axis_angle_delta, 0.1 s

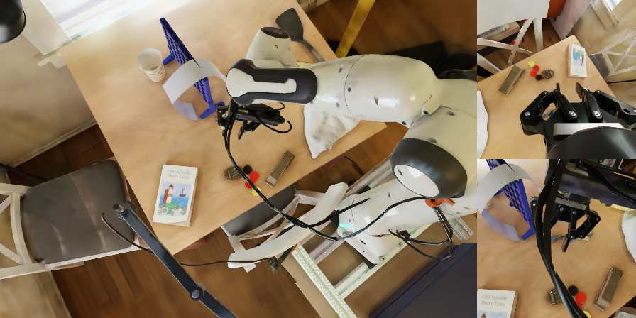R 431 193 214, -18 52 -83, 65 70 30, 45. Camera 161 366 1236, 19 -13 -97, -60 -80 -1

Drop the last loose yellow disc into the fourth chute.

position: -5.5 -0.4 -3.2; rotation: -0.68 -0.50 0.54 10.9; gripper: 4.4
